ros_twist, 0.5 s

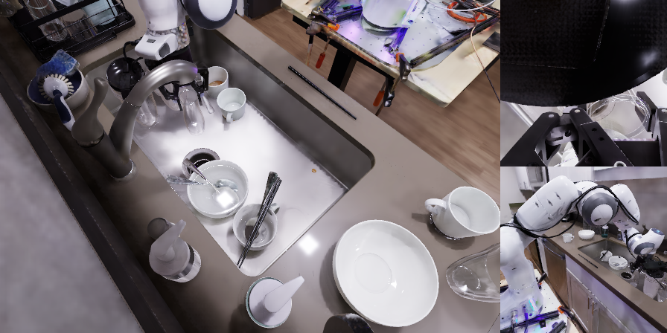R 685 -151 -62, 11 24 -96, -91 42 0, 53. Camera 903 339 536, -31 -34 -89, -74 67 0

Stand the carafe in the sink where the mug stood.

twist: {linear: {x: 0.000, y: 0.001, z: 0.000}, angular: {x: 0.00, y: 0.00, z: 0.00}}
gripper: {position: 0.012}
